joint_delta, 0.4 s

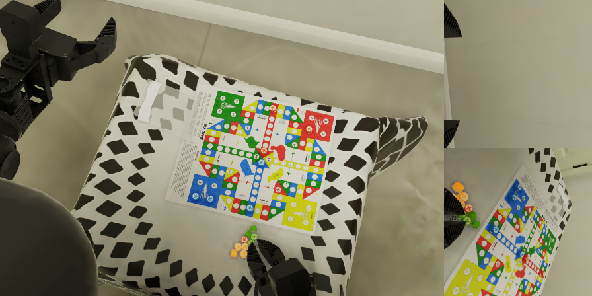R joints -50 -39 145 -81 -63 -46 -36, 286 -148 16, 64 50 -58, 62 -79 0, 7. L joints -1 10 -5 -89 8 10 -3, 578 218 184, 95 -14 -27, -15 -99 0, 94. Camera 95 -131 967, 35 9 -93, 25 -97 0

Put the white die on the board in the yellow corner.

R481489507469510510488493
